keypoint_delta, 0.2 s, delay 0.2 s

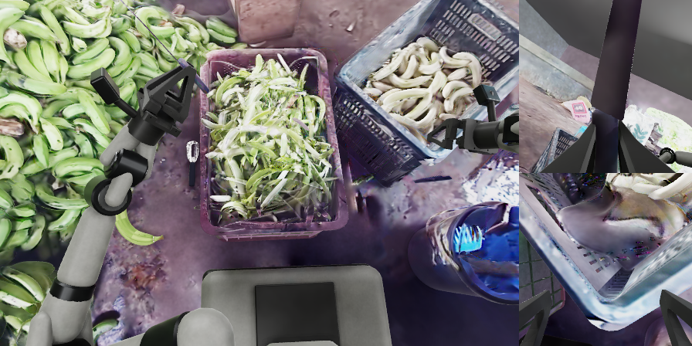R 474 692 317, -29 90 33, 95 30 2, 89. L -103 437 313, 63 -48 61, 35 -53 -77, 17. Camera 1032, 3 95 31, 100 -3 0

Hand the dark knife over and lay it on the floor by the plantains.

R611490395573548507581489433 L500500500494509513506491487
